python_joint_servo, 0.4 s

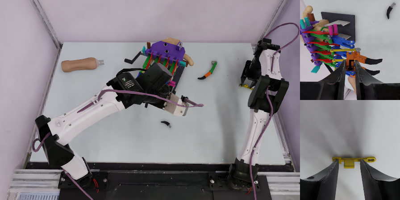R joints -17 149 137 -70 1 7, 478 -453 20, 14 -7 -99, -41 -91 1, 37. L joints -56 93 99 -60 -5 64, 262 3 271, 41 -45 -79, -75 33 -58, 13. Camera -174 18 958, 51 2 -86, 2 -100 -1
right.servo_j([-0.298, 2.605, 2.399, -1.223, 0.024, 0.119])
right.gripper.move(0.037)
left.servo_j([-0.971, 1.619, 1.729, -1.042, -0.096, 1.117])
left.gripper.move(0.013)

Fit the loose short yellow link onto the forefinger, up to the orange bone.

right.servo_j([-0.299, 2.613, 2.422, -1.242, 0.025, 0.118])
right.gripper.move(0.000)
left.gripper.move(0.000)
